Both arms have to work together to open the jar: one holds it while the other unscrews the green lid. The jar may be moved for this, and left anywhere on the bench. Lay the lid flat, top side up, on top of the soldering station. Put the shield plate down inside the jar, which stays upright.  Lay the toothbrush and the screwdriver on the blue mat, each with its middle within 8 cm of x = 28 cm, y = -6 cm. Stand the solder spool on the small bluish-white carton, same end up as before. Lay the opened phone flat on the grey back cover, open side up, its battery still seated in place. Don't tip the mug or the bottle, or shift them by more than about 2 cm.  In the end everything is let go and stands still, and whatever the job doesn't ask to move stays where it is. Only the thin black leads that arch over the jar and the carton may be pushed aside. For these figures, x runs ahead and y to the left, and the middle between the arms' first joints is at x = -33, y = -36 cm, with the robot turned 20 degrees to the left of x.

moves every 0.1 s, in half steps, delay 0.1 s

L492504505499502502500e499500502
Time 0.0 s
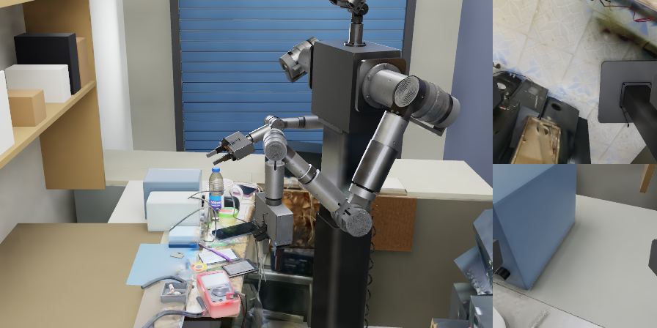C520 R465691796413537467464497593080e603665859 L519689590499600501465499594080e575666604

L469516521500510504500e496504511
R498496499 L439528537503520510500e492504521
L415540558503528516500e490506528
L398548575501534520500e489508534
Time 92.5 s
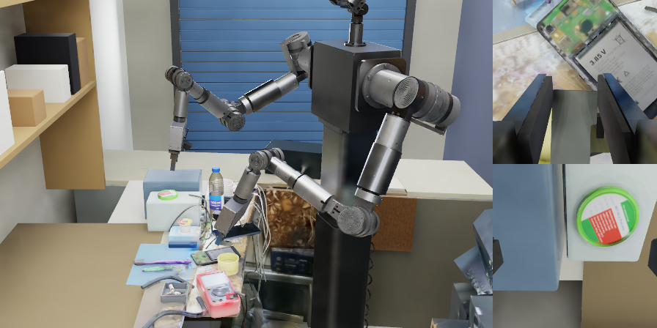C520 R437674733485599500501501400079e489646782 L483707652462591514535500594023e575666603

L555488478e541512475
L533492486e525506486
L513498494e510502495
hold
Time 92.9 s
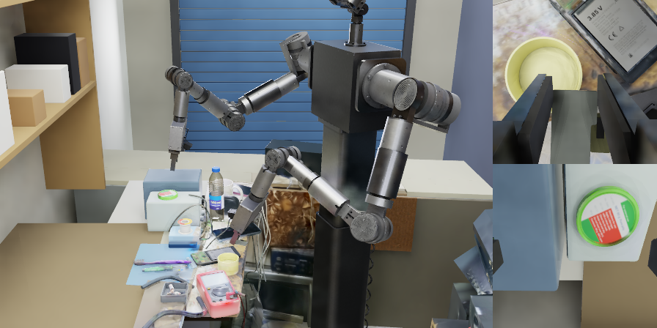C520 R437674733485599500501501400079e489646782 L492705649462591514535500594023e582668598

hold
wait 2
L494502498503498514500
L488506493509498529500
L495514490510500529500
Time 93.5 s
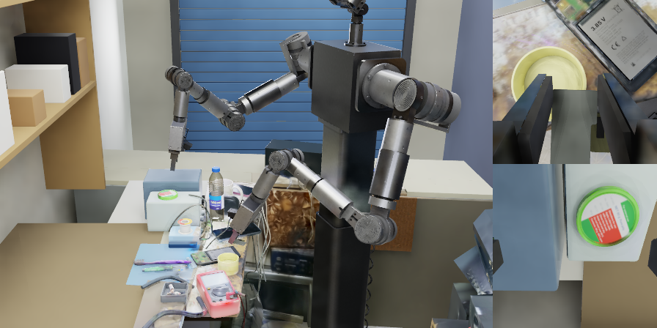C520 R437674733485599500501501400079e489646782 L490704649454588516534501594023e587670597

L498518489511500528500
L495516490511500528500
L498518489509500527500
L498518489510500529500
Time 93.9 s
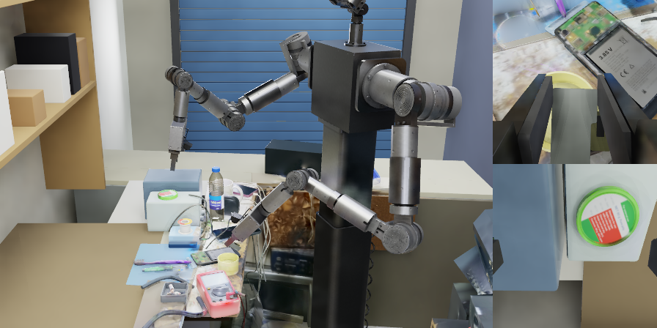C520 R437674733485599500501501400079e489646782 L487705647435573523534501594023e605675595

L498518489511500528500
L499520487511498528500
L496518488511498528500
L502530494506500513500
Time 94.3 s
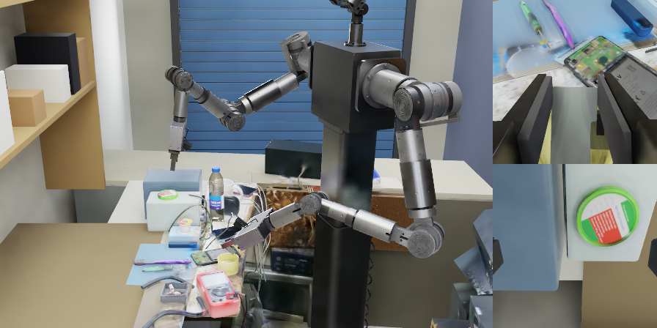C520 R437674733485599500501501400079e489646782 L485706645420553529534501594023e620678596

L505534498
L501530498
L500518500
L500510500
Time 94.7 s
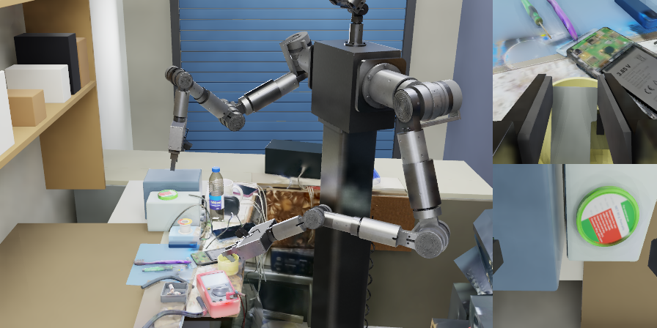C520 R437674733485599500501501400079e489646782 L485712644419550529534501594023e625679598

L500508500
L500506500500500500518
L500502500500500500518
L500500500500500500506
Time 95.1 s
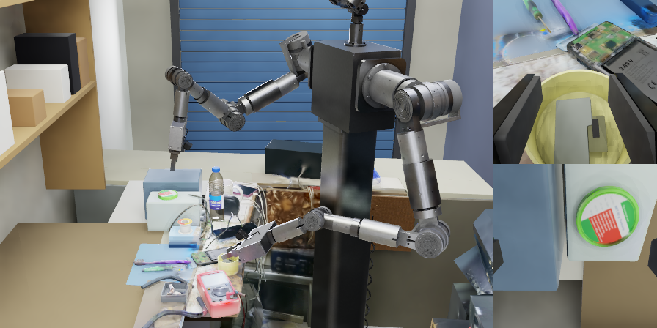C520 R437674733485599500501501400079e489646782 L485714644419550529534501594038e625679598

hold
hold
hold
L499488502
L500476500
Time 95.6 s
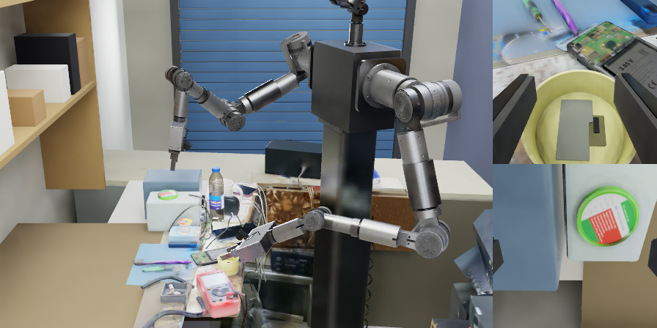C520 R437674733485599500501501400079e489646782 L486714644419550529534501594041e625679598

L500478500
L504480500500500500539
L510476497500500500539
L510472495500500500520
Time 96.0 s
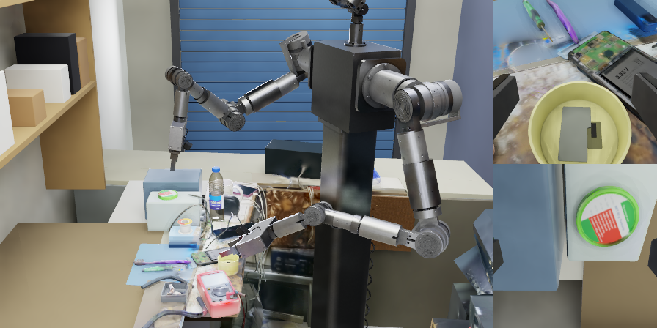C520 R437674733485599500501501400079e489646782 L486709644419550529534501594070e625678597

L510474495e505488476
L510480497e505488476
L510480495
L510476495
